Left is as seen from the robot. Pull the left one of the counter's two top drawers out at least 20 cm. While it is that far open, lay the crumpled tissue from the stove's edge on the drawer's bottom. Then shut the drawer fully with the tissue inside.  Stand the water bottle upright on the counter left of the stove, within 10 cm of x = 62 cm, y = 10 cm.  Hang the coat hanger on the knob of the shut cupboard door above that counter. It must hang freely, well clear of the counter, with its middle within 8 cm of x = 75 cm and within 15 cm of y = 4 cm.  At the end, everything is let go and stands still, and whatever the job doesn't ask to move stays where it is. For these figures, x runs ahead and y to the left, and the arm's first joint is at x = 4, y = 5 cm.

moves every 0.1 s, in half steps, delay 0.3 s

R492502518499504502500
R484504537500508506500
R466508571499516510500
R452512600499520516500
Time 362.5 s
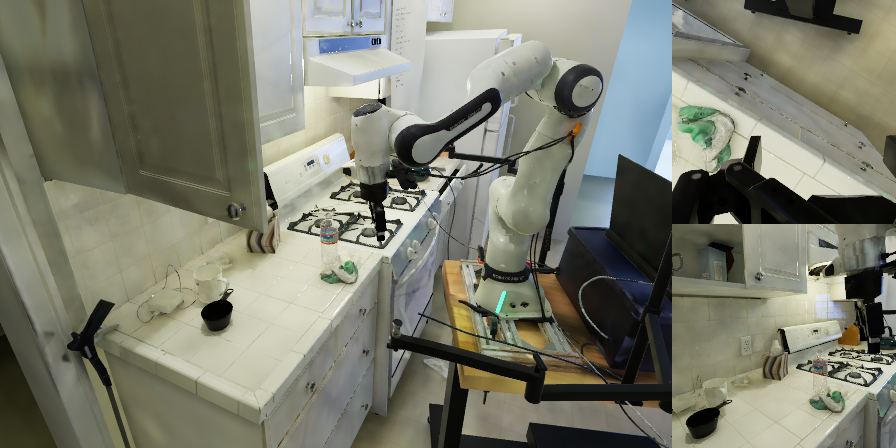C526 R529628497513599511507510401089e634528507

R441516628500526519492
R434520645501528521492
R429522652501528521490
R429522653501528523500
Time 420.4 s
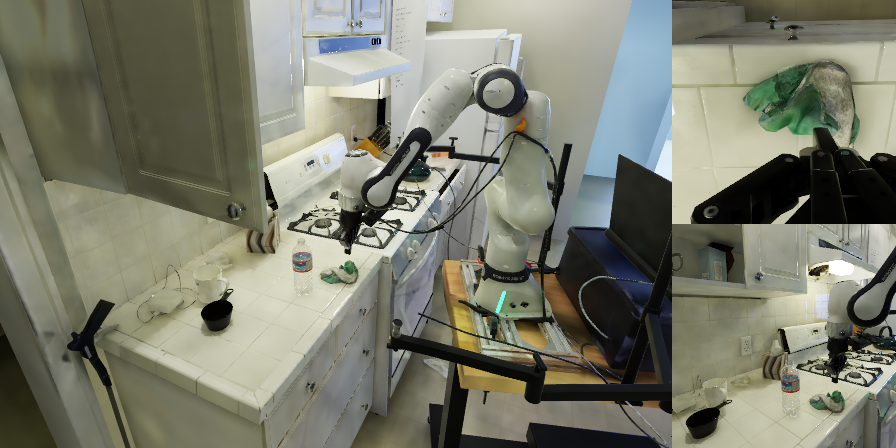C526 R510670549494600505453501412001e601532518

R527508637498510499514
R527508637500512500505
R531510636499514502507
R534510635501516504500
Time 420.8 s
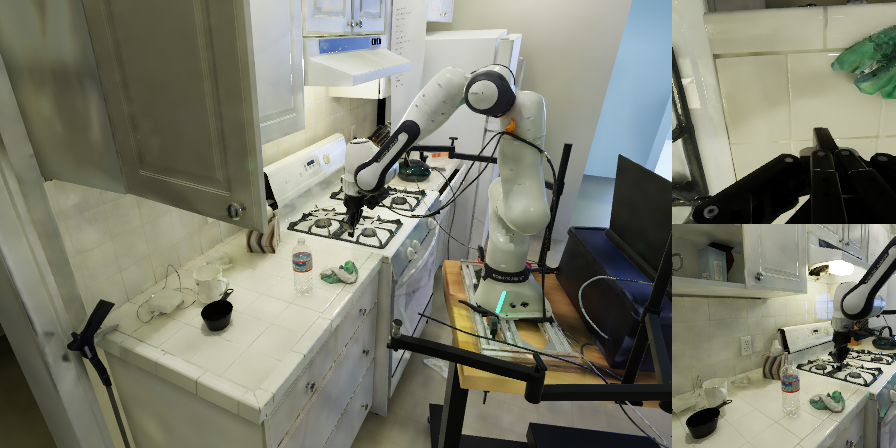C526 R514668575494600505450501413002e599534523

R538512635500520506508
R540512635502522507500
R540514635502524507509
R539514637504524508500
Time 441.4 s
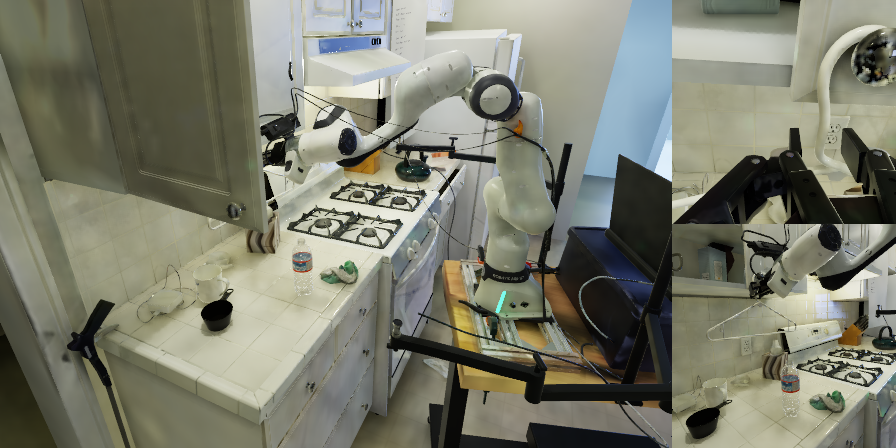C526 R435588540418529549548491587036e595534513

R621454447
R621454451
R619458457
R598470471500502494500
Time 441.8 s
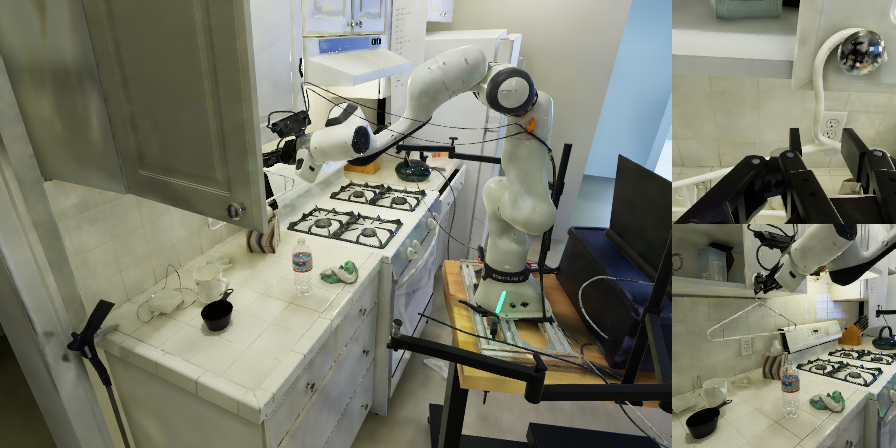C526 R444584534417528549548492587036e604531513

R576480479500502494500
R547490490500502494500
R527498496502502494500
R511502499502502494500
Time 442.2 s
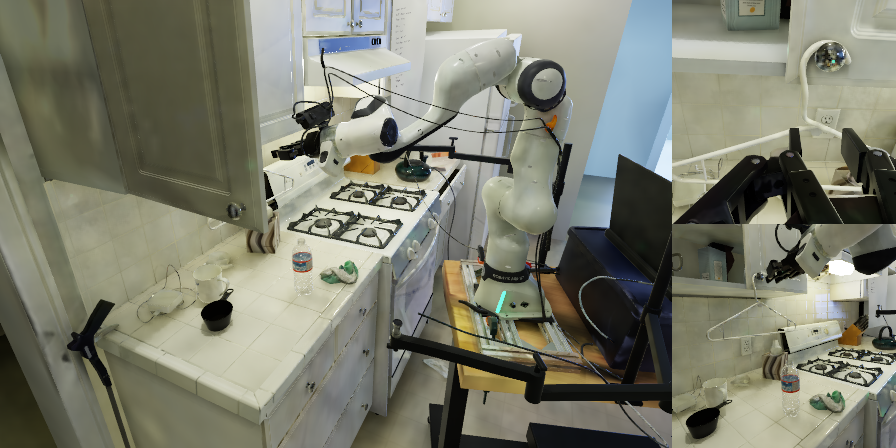C526 R459577527417527548548493587036e620528515

R502504501502502494500
R498502499502502494500
R496500499502502494500
hold
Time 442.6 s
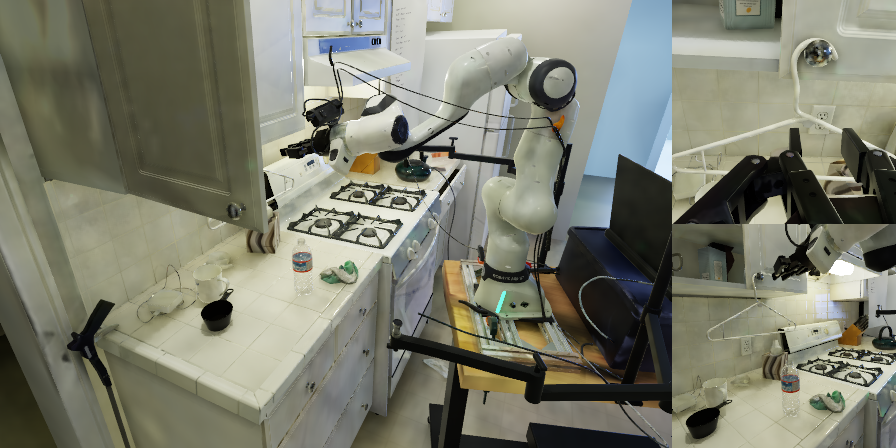C526 R463576526417527548548492587036e626528516

R496498499
R496498501
R495496503
R493496502
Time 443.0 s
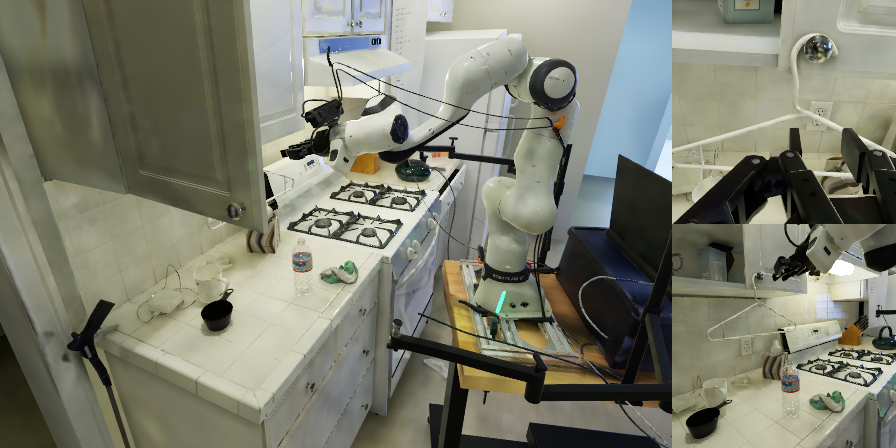C526 R464577526418529549549491587036e626528516

R493496502
R495500503
R496502501
R496504501
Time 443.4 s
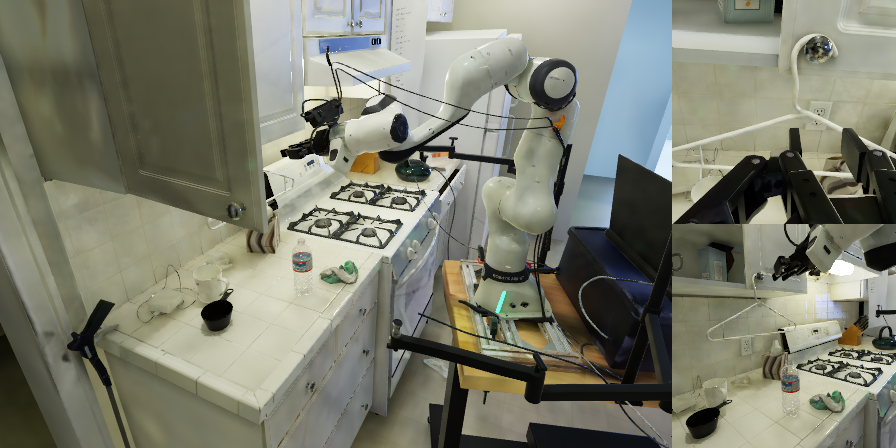C526 R464576526418529549549490587036e626528516

R496504499
R496502499
hold
hold
hold
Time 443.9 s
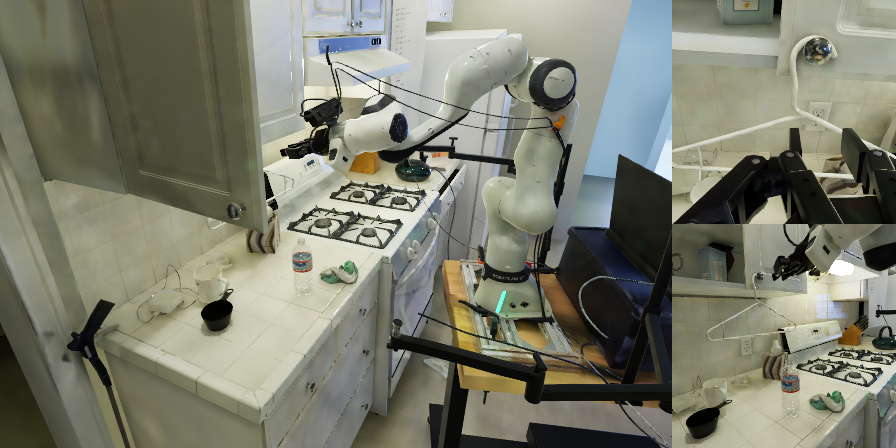C526 R463576526418529549549490587036e626528516

hold
hold
hold
hold
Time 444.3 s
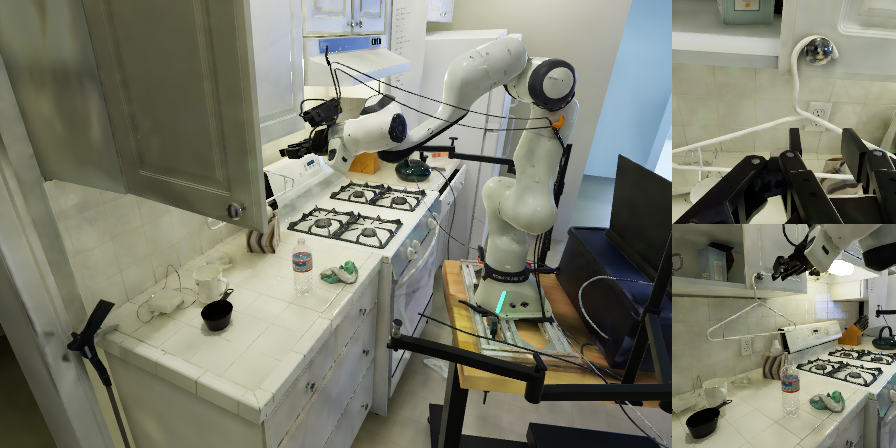C526 R463576526418529549549490587036e625528516

hold
hold
hold
hold
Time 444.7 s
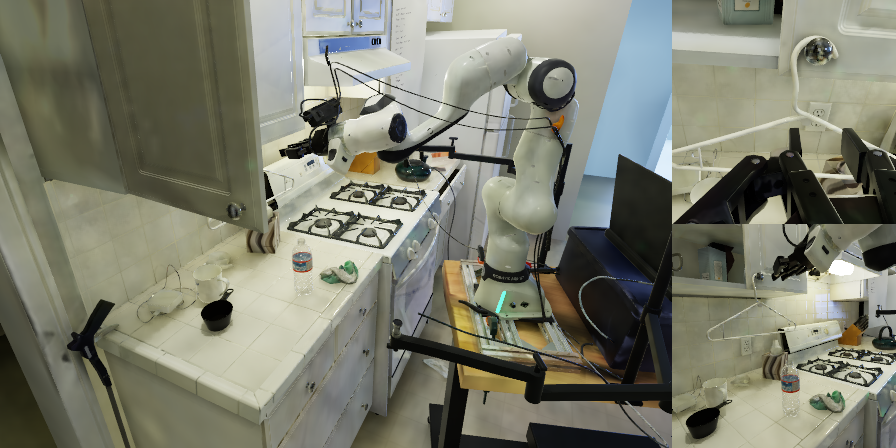C526 R463576526418529549549490587036e625528516

hold
hold
hold
hold
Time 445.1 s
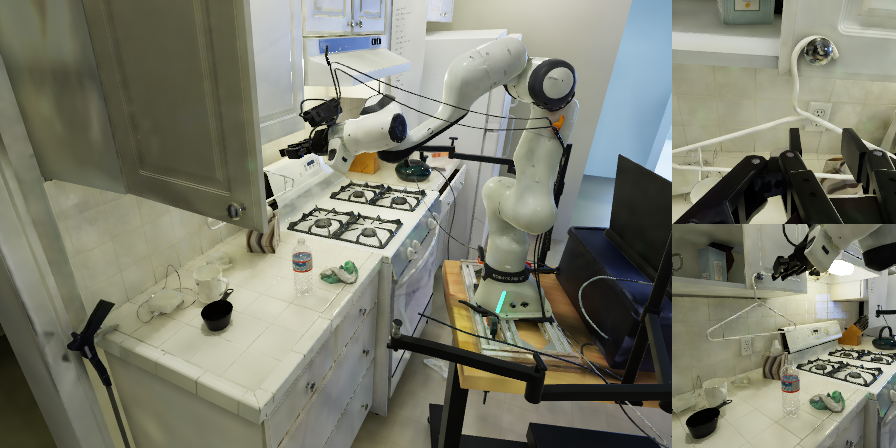C526 R463576526418529549549490587036e625528516

done
